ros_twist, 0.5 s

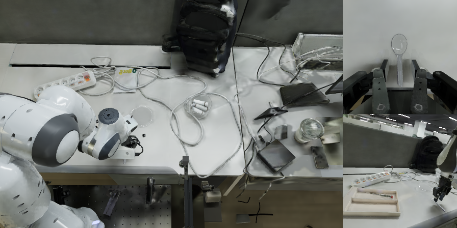R 330 -146 35, 0 0 -100, -4 -100 0, 44. Camera -40 -352 1150, 44 -1 -90, 0 -100 1

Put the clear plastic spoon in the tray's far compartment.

twist: {linear: {x: 0.001, y: -0.001, z: -0.026}, angular: {x: 0.00, y: 0.00, z: 0.00}}
gripper: {position: 0.044}
